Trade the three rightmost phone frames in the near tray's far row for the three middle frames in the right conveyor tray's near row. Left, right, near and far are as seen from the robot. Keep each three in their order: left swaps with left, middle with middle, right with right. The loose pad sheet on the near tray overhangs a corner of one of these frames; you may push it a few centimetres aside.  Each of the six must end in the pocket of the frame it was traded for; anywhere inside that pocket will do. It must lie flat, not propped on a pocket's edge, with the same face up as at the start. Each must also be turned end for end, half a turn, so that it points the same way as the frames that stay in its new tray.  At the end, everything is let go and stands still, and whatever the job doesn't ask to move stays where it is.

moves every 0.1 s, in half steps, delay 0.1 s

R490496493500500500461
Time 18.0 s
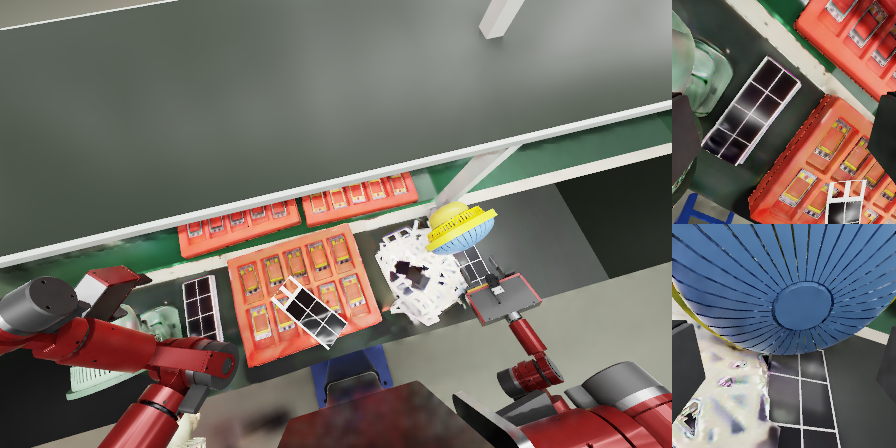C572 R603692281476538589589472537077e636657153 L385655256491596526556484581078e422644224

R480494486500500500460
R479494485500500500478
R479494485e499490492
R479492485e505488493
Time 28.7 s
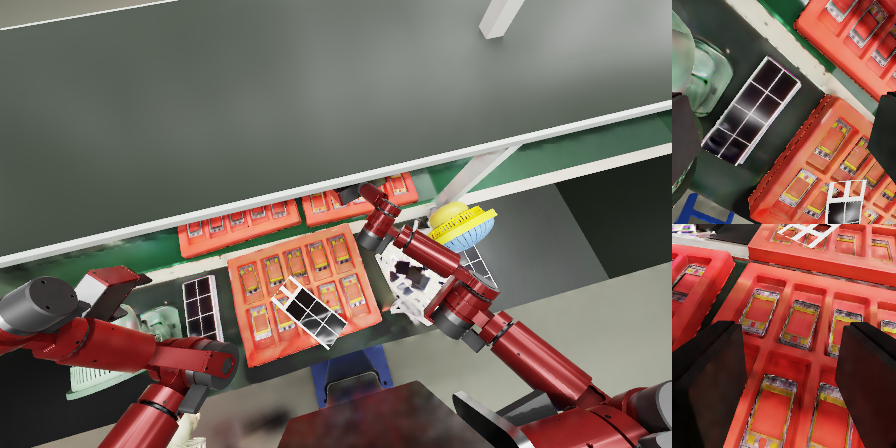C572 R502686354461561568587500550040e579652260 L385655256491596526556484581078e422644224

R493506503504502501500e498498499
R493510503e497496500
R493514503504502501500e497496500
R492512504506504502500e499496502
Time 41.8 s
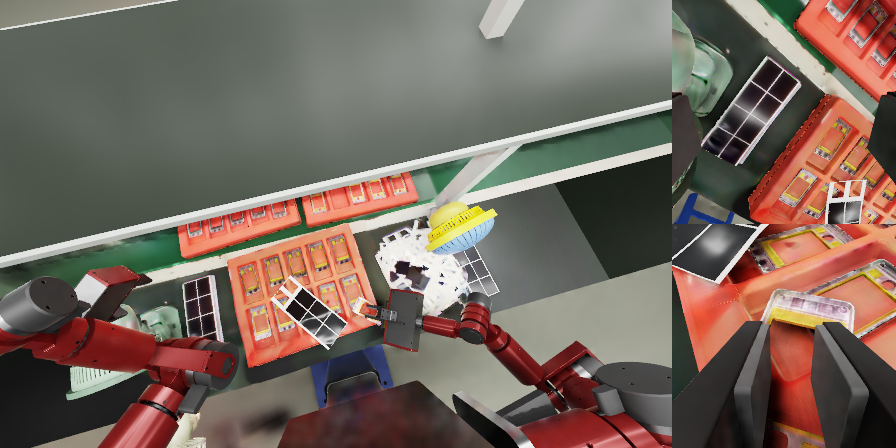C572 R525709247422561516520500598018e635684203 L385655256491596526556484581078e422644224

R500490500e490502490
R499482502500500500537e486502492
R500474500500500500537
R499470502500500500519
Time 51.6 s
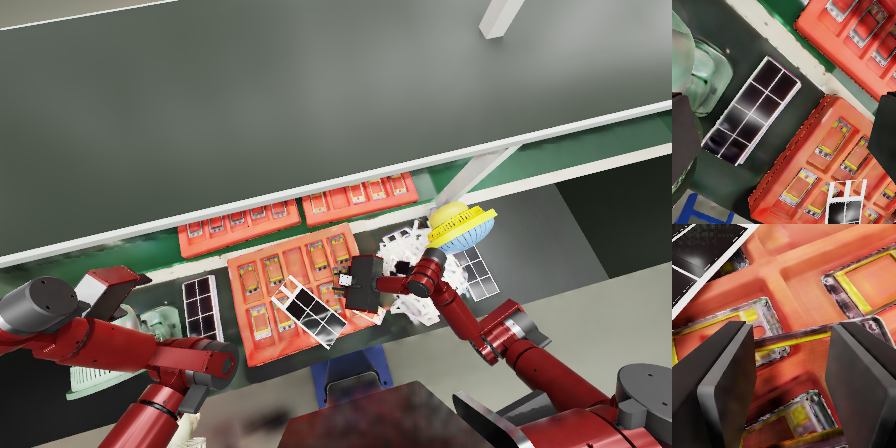C572 R500706269434574510515500599031e598683227 L385655256491596526556484581078e422644224

R501518498500500500507
R501514498500498500507
R500512500500500500507
R503506500498500499496
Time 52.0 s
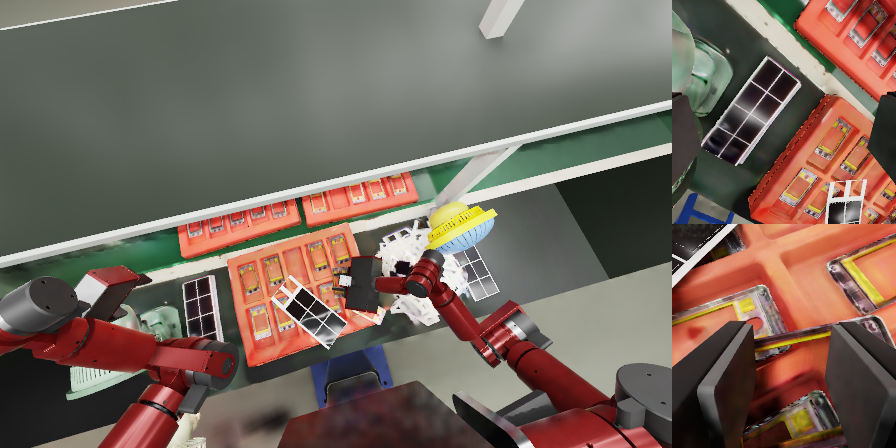C572 R500710269433574510515500599031e599683226 L385655256491596526556484581078e422644224

R501502498
hold
hold
hold
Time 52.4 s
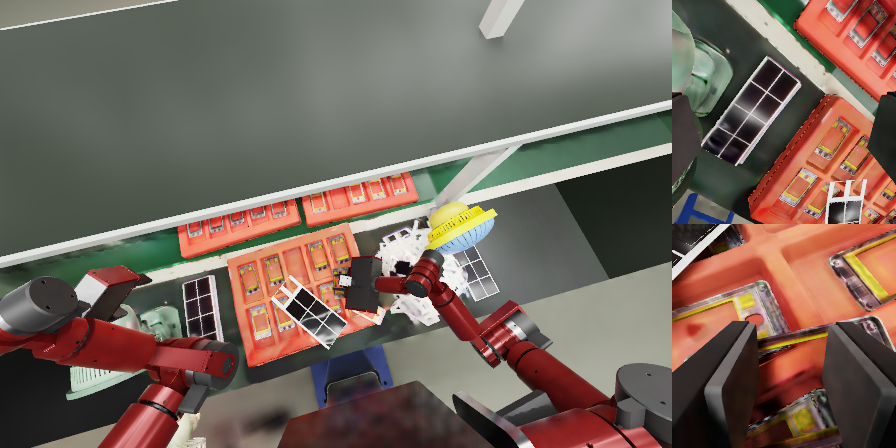C572 R501710268434574509515501599028e599683227 L385655256491596526556484581078e422644224

hold
R500494500
R500488500
R499480502501500498526
R500474500501500496526
R499470502501498496510
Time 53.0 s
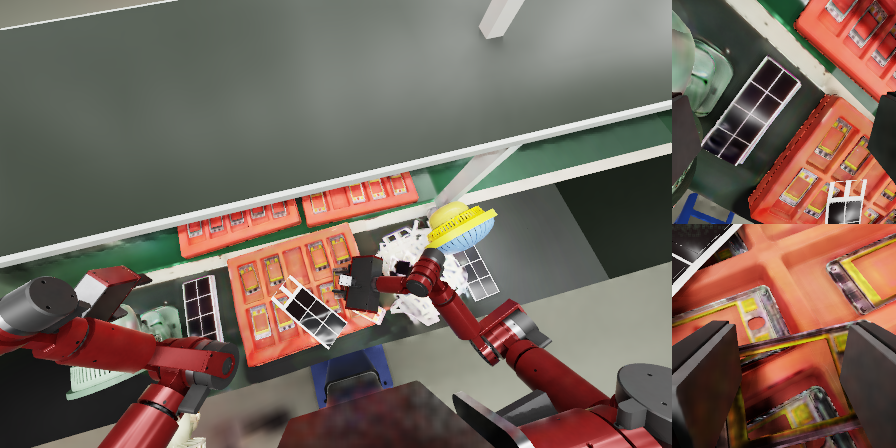C572 R501707268435576509514501599049e597683228 L385655256491596526556484581078e422644224

R499472502
R500486500499494484500
R500496500496490471500
R498492503499490470500
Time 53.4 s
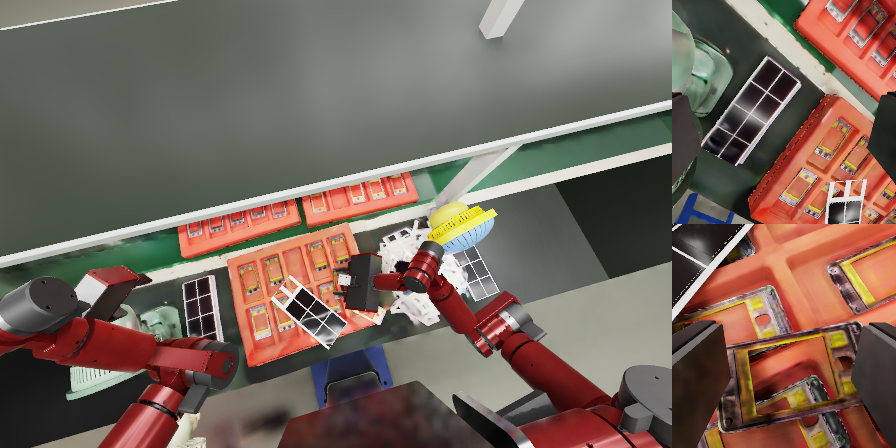C572 R502704268443582505511501599054e592679234 L385655256491596526556484581078e422644224

R499492502500490468500
R499492502500488468500
R496492502500488468500
R499494502500490468500
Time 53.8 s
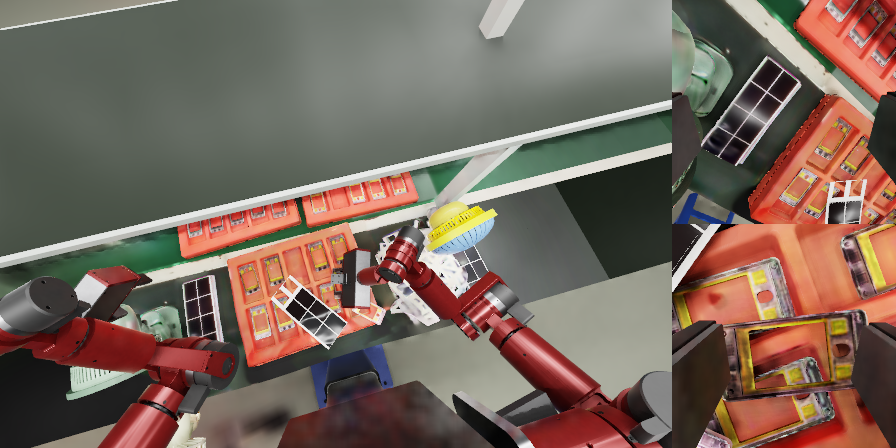C572 R503704268466594500503501600054e581670244 L385655256491596526556484581078e422644224

R499494502500488468500
R499494502502488470500
R498492499503490471500
R498494499502492477500
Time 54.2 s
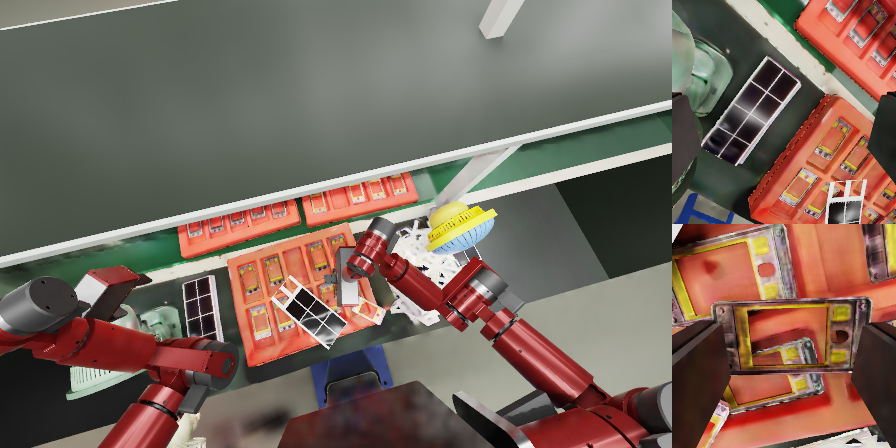C572 R503704268490599499495501600054e570659249 L385655256491596526556484581078e422644224

R497494500501494484500e465472488
R499498502503496492500e480490486
R495498494
hold
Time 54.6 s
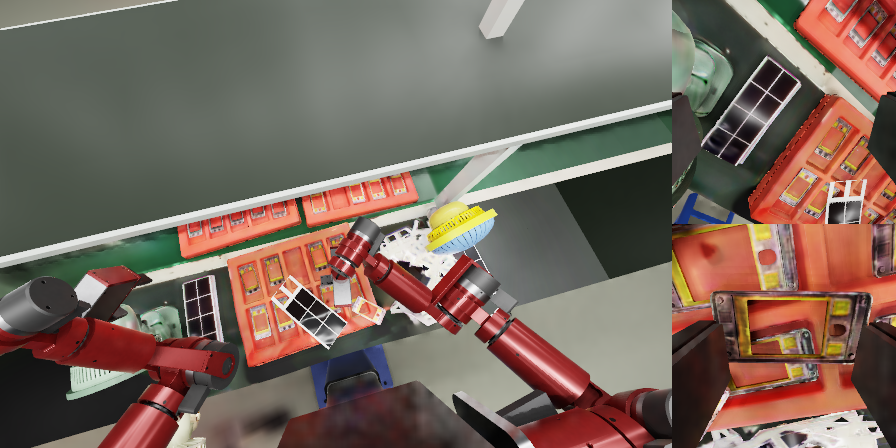C572 R503703268500600500491500600054e563654248 L385655256491596526556484581078e422644224

hold
hold
R503512500500500500467
R506522499499500502467
R506524499497500500484
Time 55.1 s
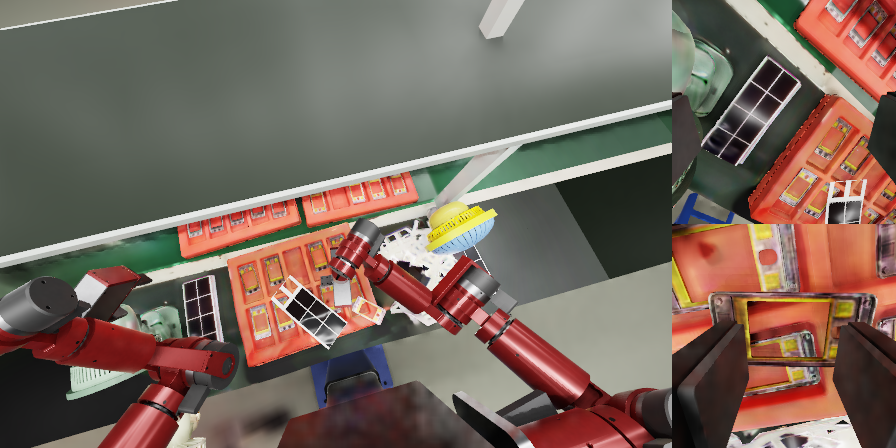C572 R503704268500600500491500600031e564655247 L385655256491596526556484581078e422644224

R506520499
R504518498
R501518498e498510482
R500516500e497510481
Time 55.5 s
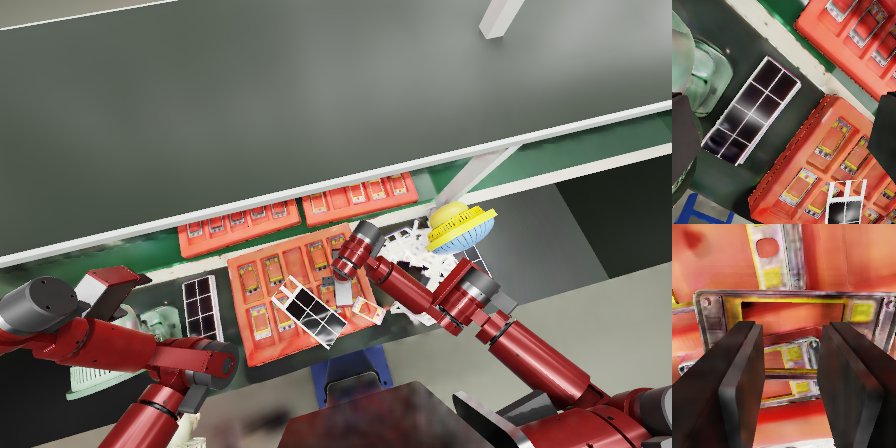C572 R504709268500600499491501600023e565657246 L385655256491596526556484581078e422644224

R499514494
R501510498
R500510500
R500510500
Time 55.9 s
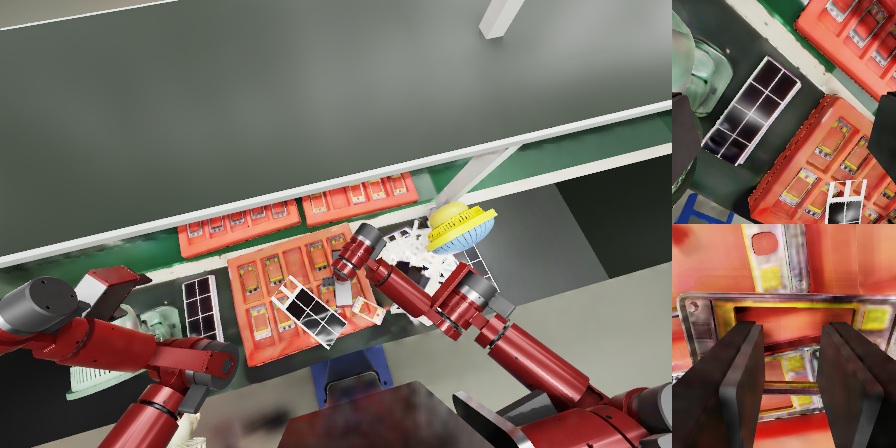C572 R504711268500600499491501600023e564658244 L385655256491596526556484581078e422644224

R501506498500500500506
R501504498500500500506
R502504501500500500512
R502502501500500500510
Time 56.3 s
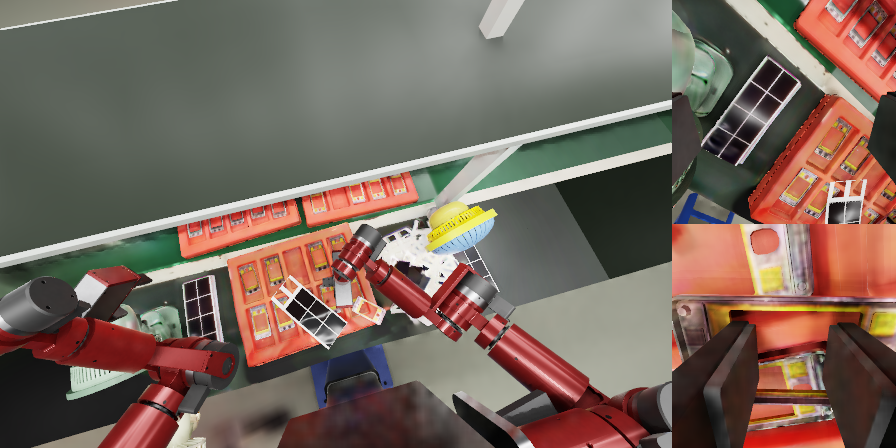C572 R504713268500600499491501600030e565658244 L385655256491596526556484581078e422644224

R500490500501500498507e492498490
R500478500501500498507e490494490
R497472498499500502507
R499482502499500502507
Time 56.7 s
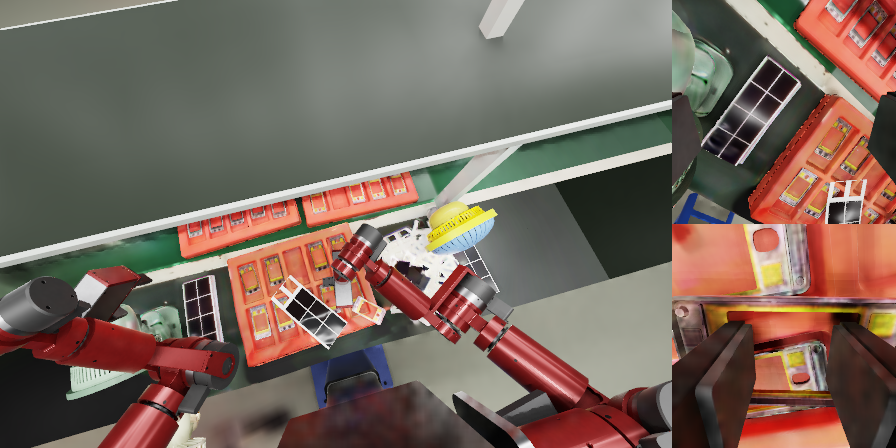C572 R504710268500600499491501600031e563658243 L385655256491596526556484581078e422644224

R499494502500500500507
R500500500500500500507
R500500500500500500507
R500500500500500500507
R500500500502540501507
R500500500503582500507
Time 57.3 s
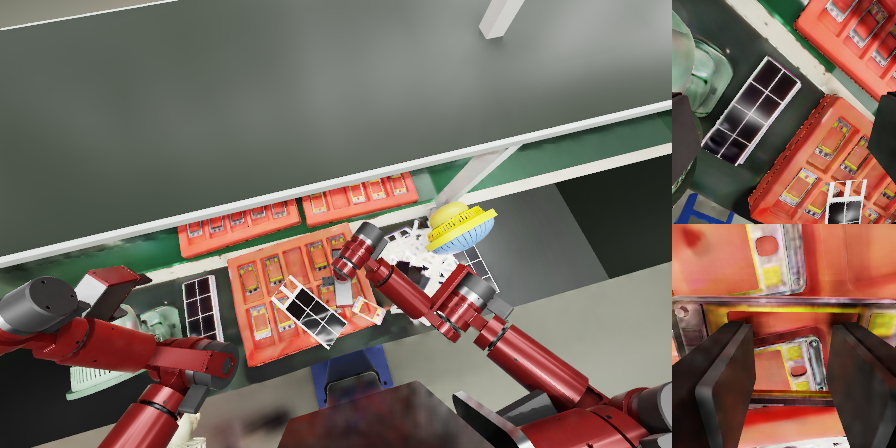C572 R504708268500600500499500600031e563657243 L385655256491596526556484581078e422644224

R498500496500588500506
R498500496499588502506
R500500497499588502506
R498500496499588502506
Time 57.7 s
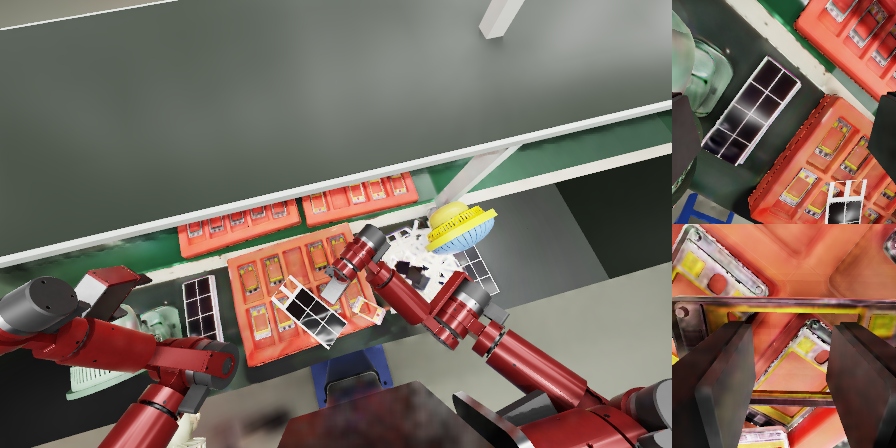C572 R504708268500600501564500577031e561658239 L385655256491596526556484581078e422644224

R498500496499588502506
R500500497498588499506
R500500497498588499506
R498500496499586502506
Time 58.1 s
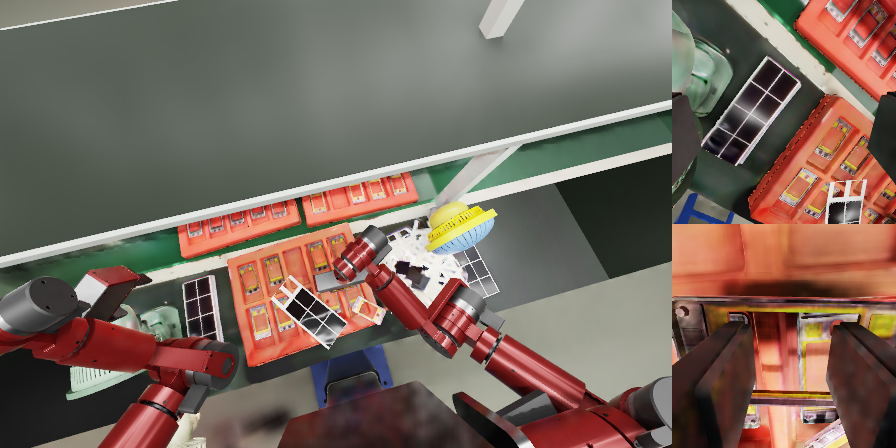C572 R504708269500600500599500516031e559657235 L385655256491596526556484581078e422644224

R498500496499588502506
R497500498500588500506
R497500498500588500506
R500500497499588502506e500502497
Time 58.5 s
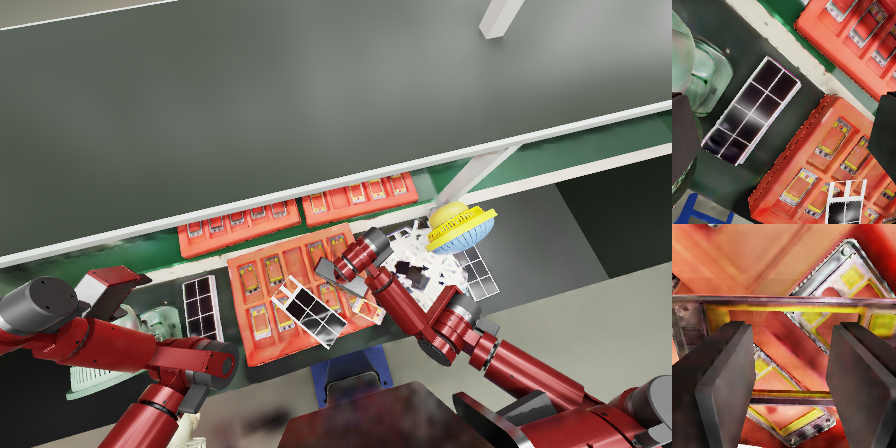C572 R504708269500600501585500447031e558656232 L385655256491596526556484581078e422644224

R500500497499546502506e505504503
R502500501501506498506
R500500500500500500506
R500500500500500500506
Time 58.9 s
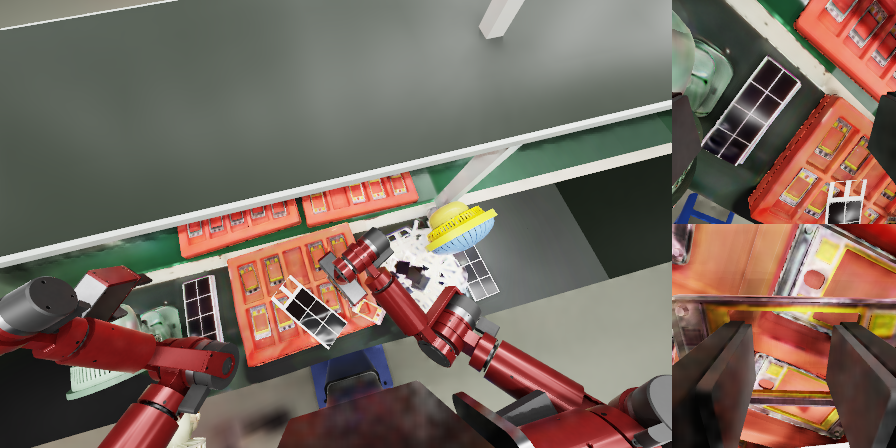C572 R504708268500600500566500425031e557656232 L385655256491596526556484581078e422644224

R500500500500500500506
R500500500500500500506
R496508502500498500506
R492514504500498500506
R495514504500498500506
R496510502500500500506
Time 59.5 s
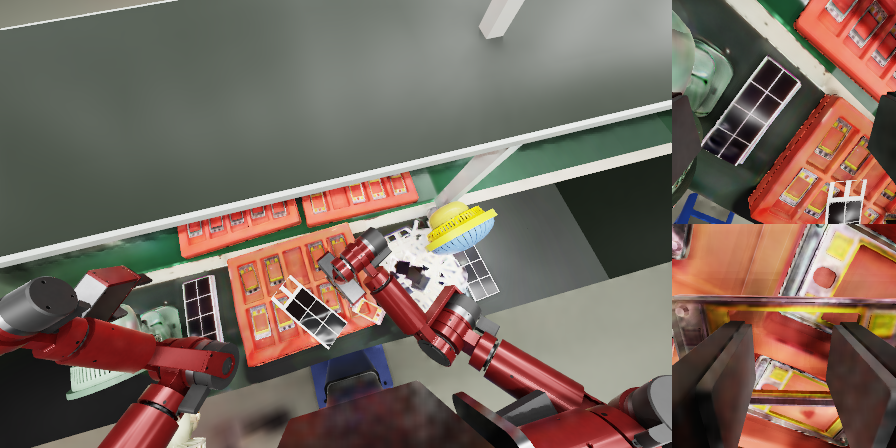C572 R503710269500600500567500426031e557656232 L385655256491596526556484581078e422644224

R499510502500500500506
R500510500500500500506
R500508500500500500506e506504512
R500502500500500500496e506502512
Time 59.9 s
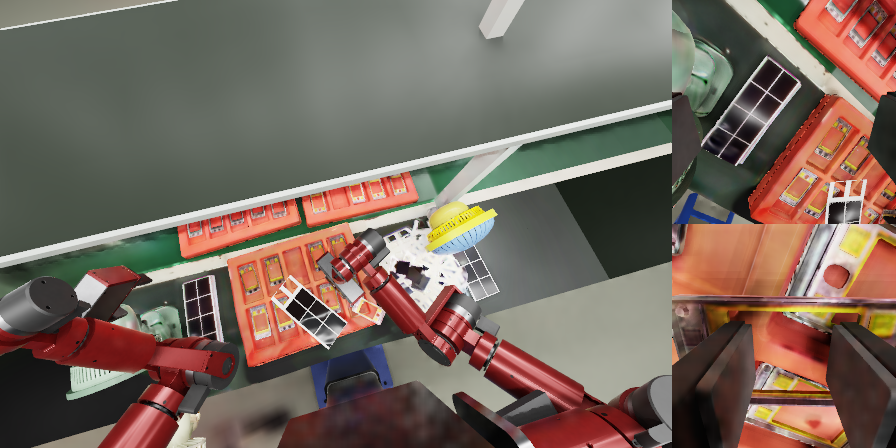C572 R502712269499600500567501426031e558656232 L385655256491596526556484581078e422644224

R504500505
hold
hold
hold
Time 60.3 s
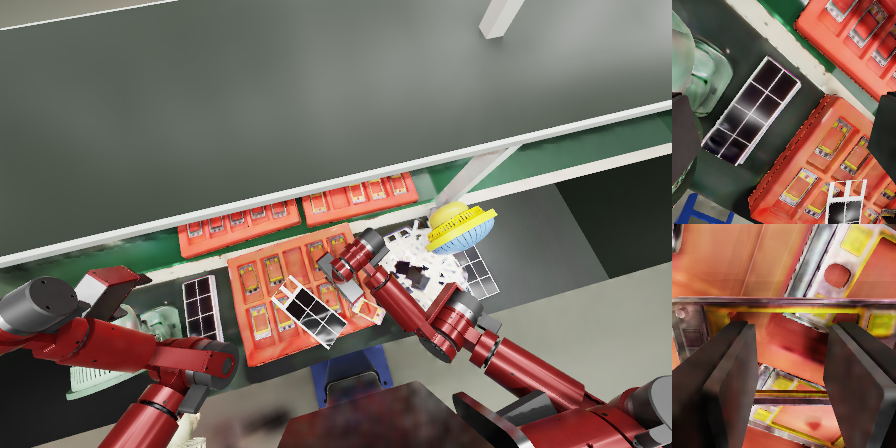C572 R503712269500600500567501426029e558657233 L385655256491596526556484581078e422644224

hold
R500494500
R500488500
R500488500
R500490500
R498482499500500500525
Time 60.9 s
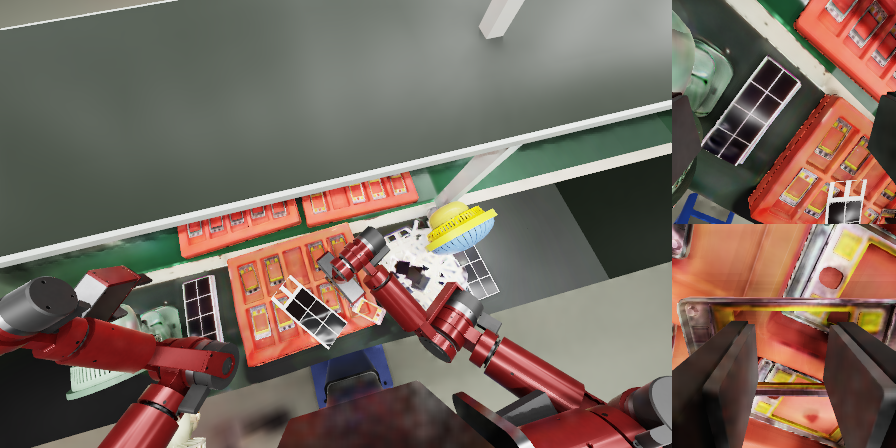C572 R503711269500600500567500426029e558656234 L385655256491596526556484581078e422644224

R498474499500500500525
R499478502500500500509
R499490502e502498511
Re503500509
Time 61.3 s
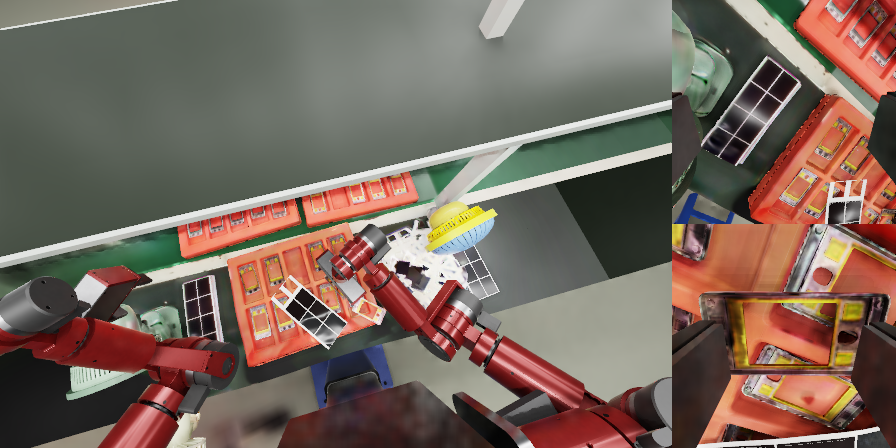C572 R503706269500600500567500426054e557655235 L385655256491596526556484581078e422644224

hold
hold
R503500500e503504500
R512498496500496500500e508512499
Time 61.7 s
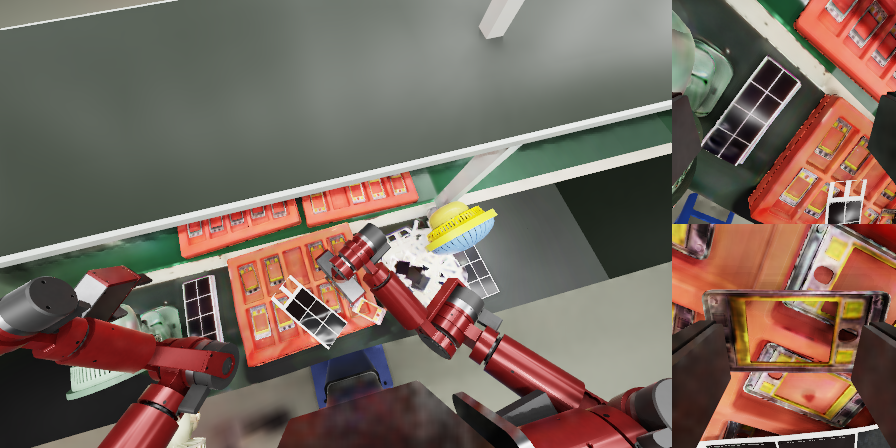C572 R503706269500600500567500426054e558656235 L385655256491596526556484581078e422644224

R523494492500492500500e516524494
R533492484500488503500e525532493
R540492474500484503500e532540488
R547496464500480500500e535542485
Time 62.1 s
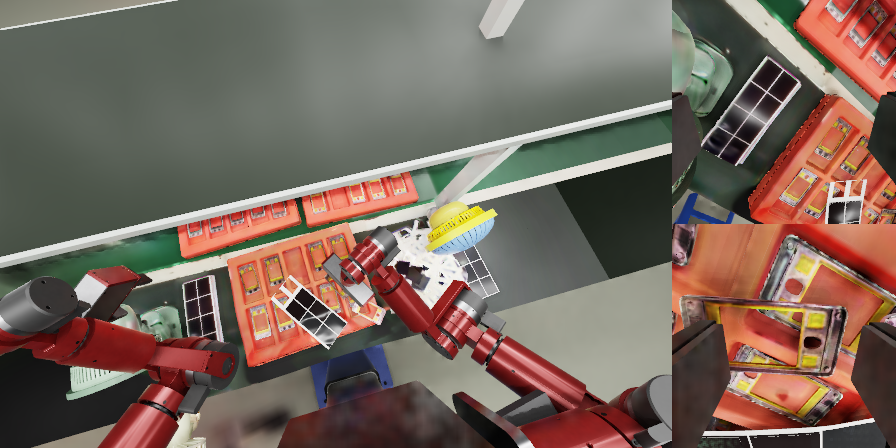C572 R508704266499600500572501431054e562661234 L385655256491596526556484581078e422644224

R551496455500478500500e537542482
R551498448500476500500e540542481
R551500445501474498500e538538480
R545502449501478498500e534532480
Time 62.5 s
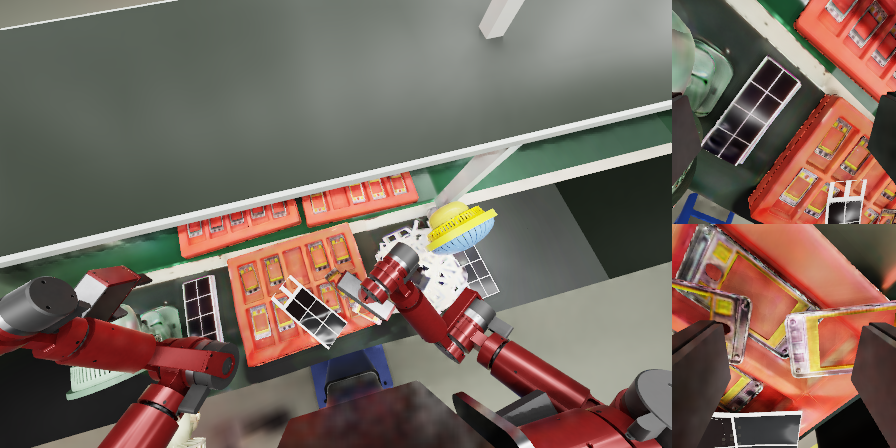C572 R519703256499600500584501445054e569669231 L385655256491596526556484581078e422644224

R535502456501482498500e526524484
R523502474501488498500e516514491
R509502491e507504497
hold
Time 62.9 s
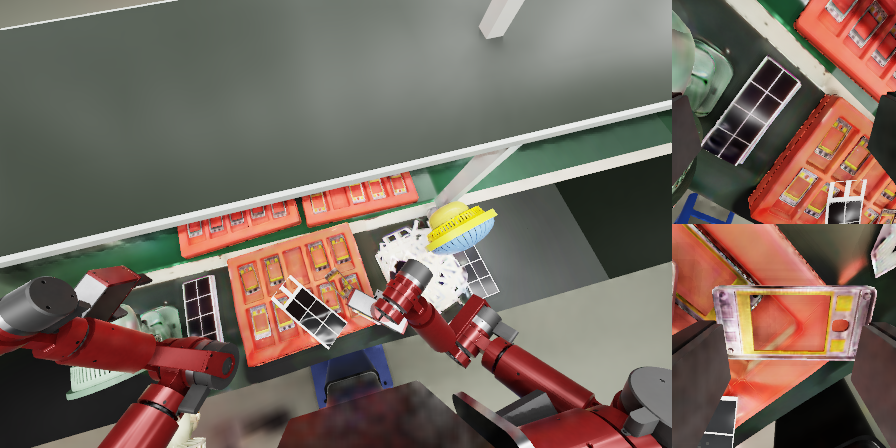C572 R525703248500600501589501455054e574673228 L385655256491596526556484581078e422644224

hold
hold
hold
R500512500498500499467
R500522500498500499467
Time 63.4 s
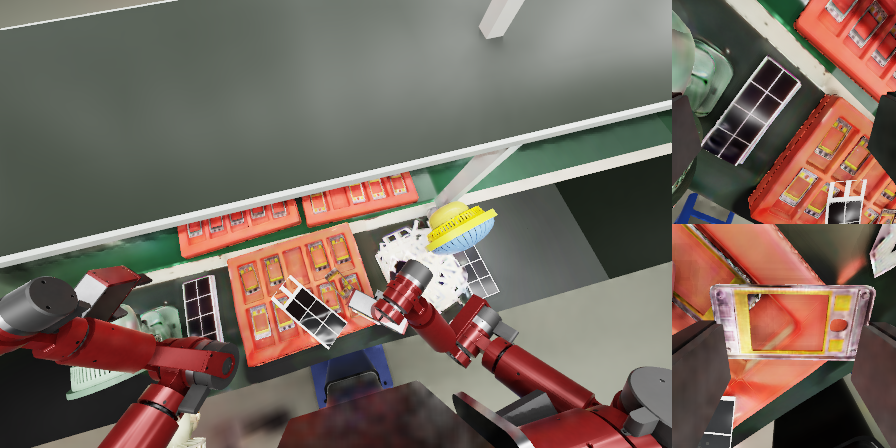C572 R525704248500600501589500455046e575674228 L385655256491596526556484581078e422644224

R501522498500500500484
R501520498
R500518500
R500518500
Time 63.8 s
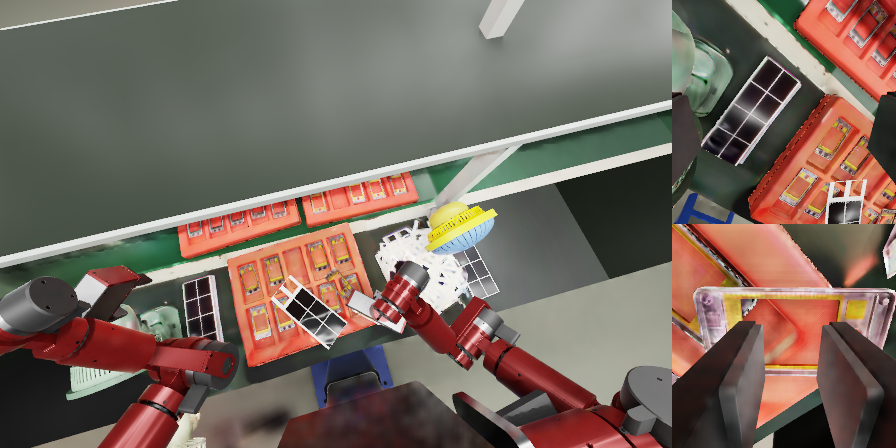C572 R525708248500600500589500455023e576675226 L385655256491596526556484581078e422644224

R501516498
R501514498
R501510498
R501508498
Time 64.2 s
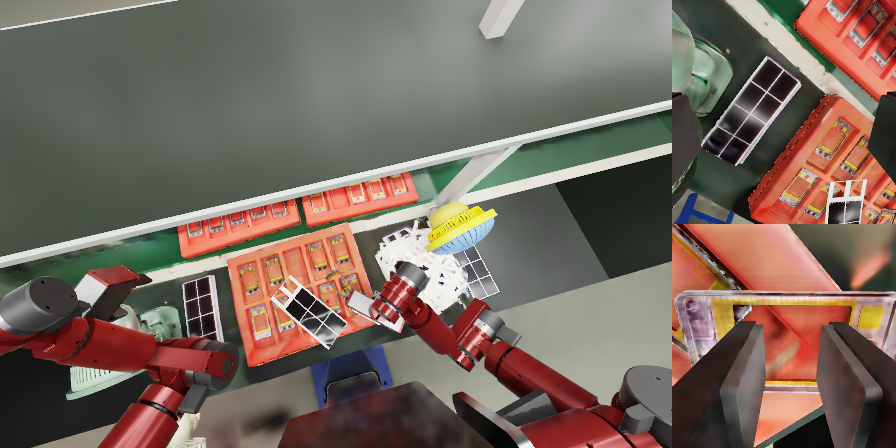C572 R525711248500600500589500455022e577676225 L385655256491596526556484581078e422644224

R500508500
R500506500497500500506
R500504500497500500506
R500504500500500500512
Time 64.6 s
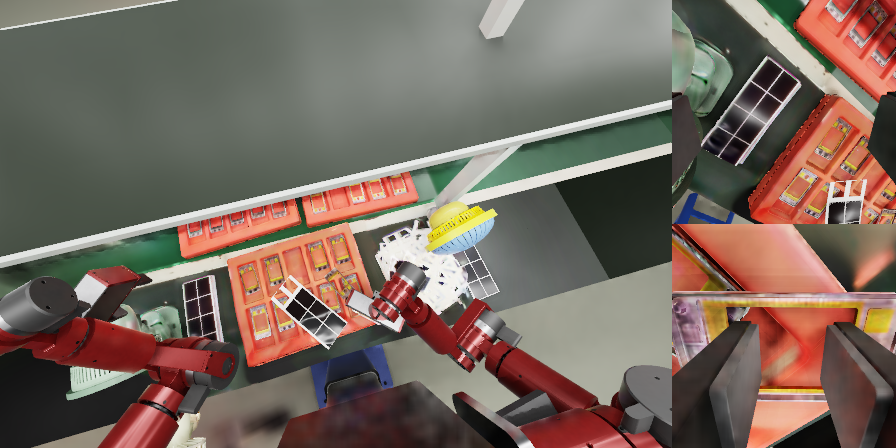C572 R525712248500600499589500455027e578676225 L385655256491596526556484581078e422644224

R501502498500500500511
R501488498500500500507
R500476500500500500506
R499472502502500501506
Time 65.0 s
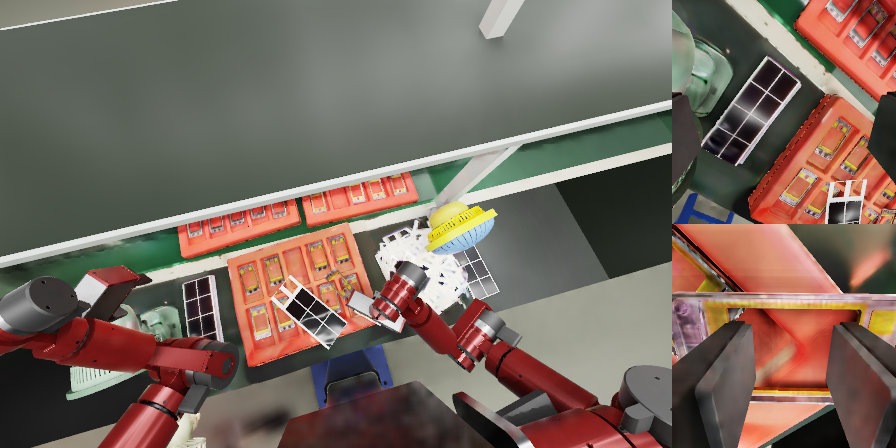C572 R525711248500600499589500455031e578676225 L385655256491596526556484581078e422644224

R499482502502500501506
R497494500500500500506
R497500500500500500506
R500500500500500500507
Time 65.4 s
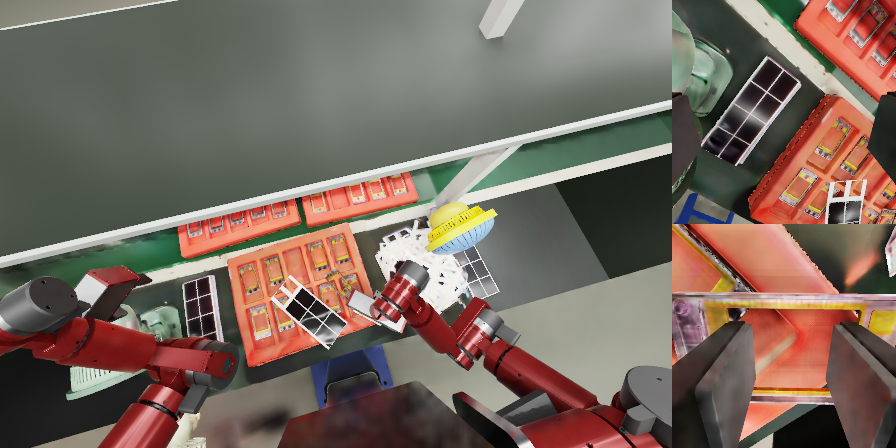C572 R525708248500600500589500455031e577675227 L385655256491596526556484581078e422644224

R500500500500500500506
R500500500500500500506
R500500500500500500506
R500500500500458500506
R502500501501416498506
R503500507503410500506
R501500506500410500506
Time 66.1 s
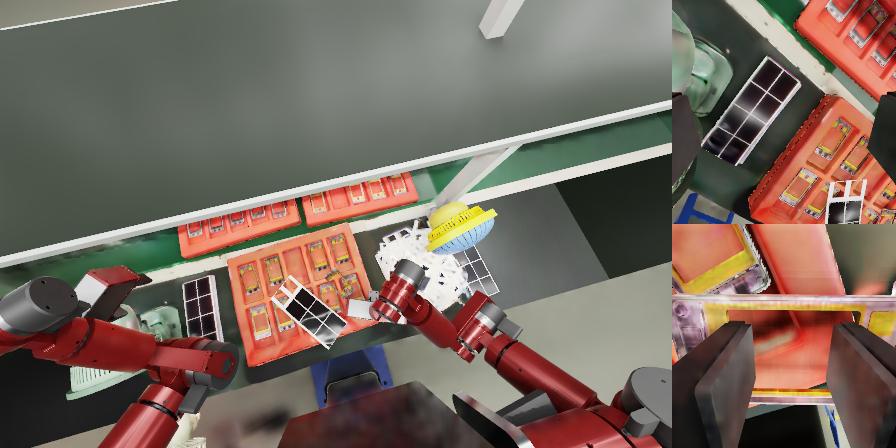C572 R525708248500600499600500497031e578675232 L385655256491596526556484581078e422644224

R502500504501410498506
R502500504503410500506
R501500506502410501506
R503500507500410500506
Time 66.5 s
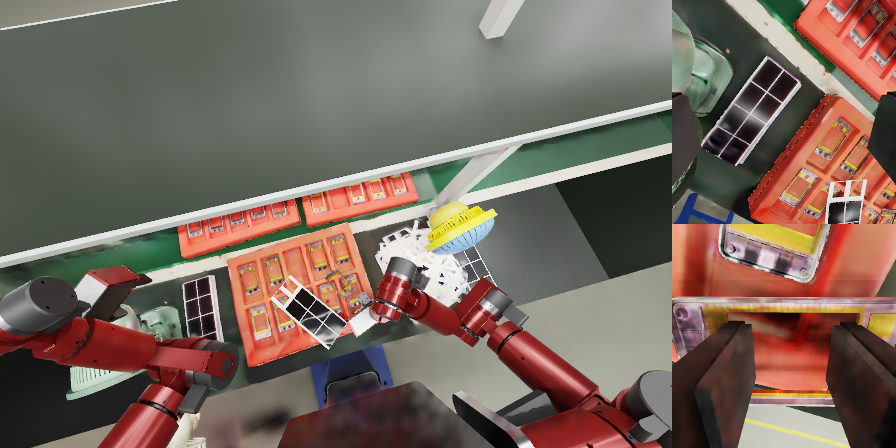C572 R525708247500600499577501564031e581673241 L385655256491596526556484581078e422644224

R504500505501410498506
R502500504503410500507
R501500506502410501507
R501500506500410500507
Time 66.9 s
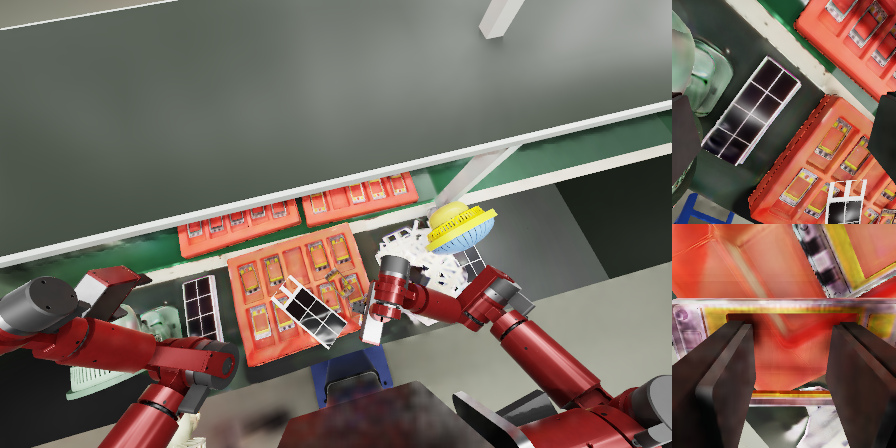C572 R525708247500600499514501599031e584670249 L385655256491596526556484581078e422644224

R502500504501452498507
R502500504501494498507e498502496
R500500500500500500507
R498500499499500502507
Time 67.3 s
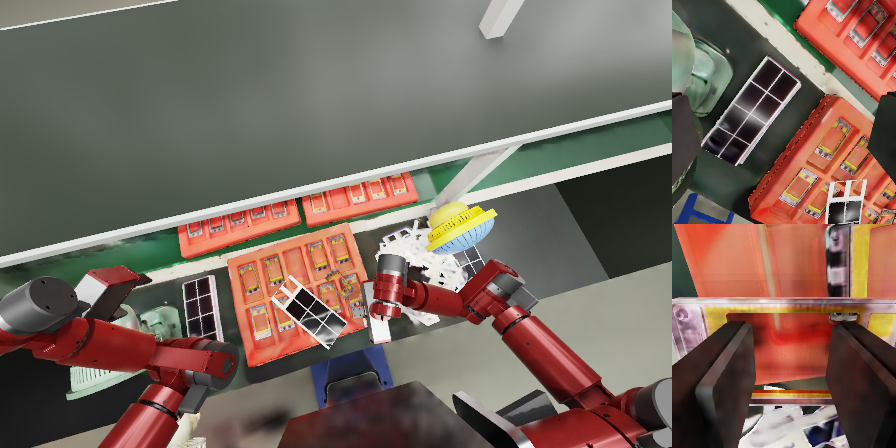C572 R525708248501600500484500599031e585668252 L385655256491596526556484581078e422644224

R500500500500498500507
R500500500500498500507
R498498499500500500507
R500500500500500500507
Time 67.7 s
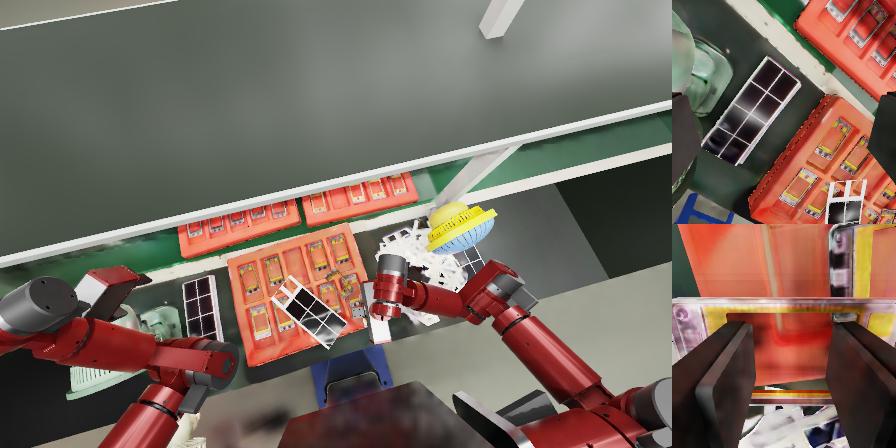C572 R525708248500600500483500599031e585668252 L385655256491596526556484581078e422644224

R500500500500500500507
R500500500500500500507
R500500500500500500507
R500500500500500500507
R500500500500500500507
R502510494500500500507
R504520488500500500507
R504516491500500500507
R502512497500500500507
R501512498500500500507
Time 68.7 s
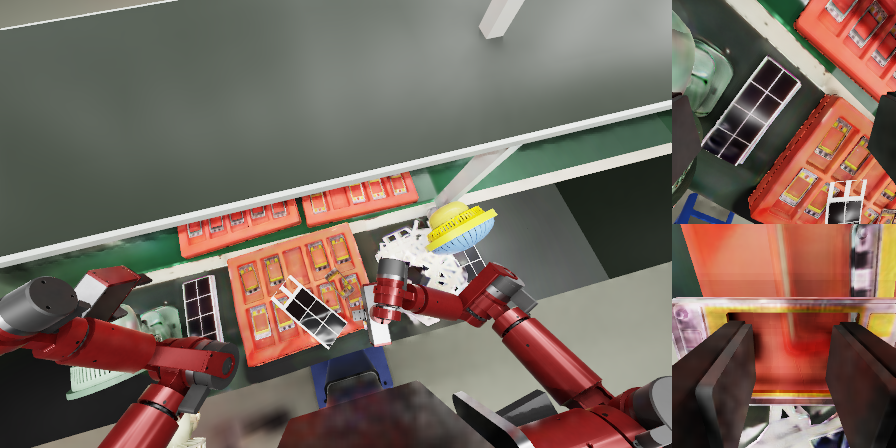C572 R526711246500600500483500599031e586669251 L385655256491596526556484581078e422644224

R501508498500500500496e502510487
Re501508488
hold
hold
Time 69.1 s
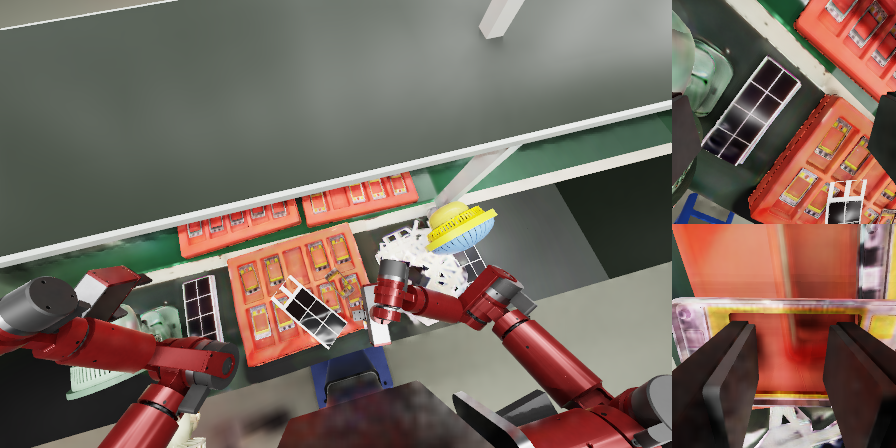C572 R526713246500600500483500599029e586671249 L385655256491596526556484581078e422644224

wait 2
R500494500
R500488500
R499480502500500503526
R499474502499500504526
